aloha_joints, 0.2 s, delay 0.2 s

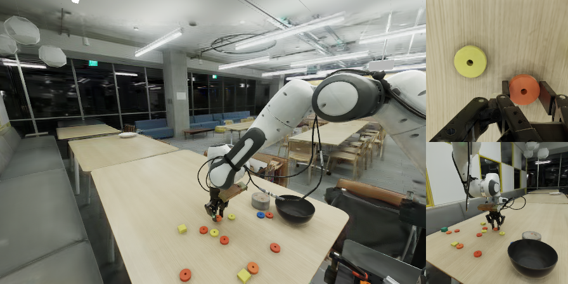R joints 6 38 0 -104 -2 143 9, 645 70 21, 0 -1 -100, 2 100 -1, 36. Camera 168 558 547, 70 -68 -24, -70 -72 -1
[0.106, 0.658, 0.000, -1.824, -0.030, 2.498, 0.149, 0.42]

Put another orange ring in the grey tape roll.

[-0.044, 0.439, -0.006, -1.991, -0.002, 2.450, -0.030, 0.00]
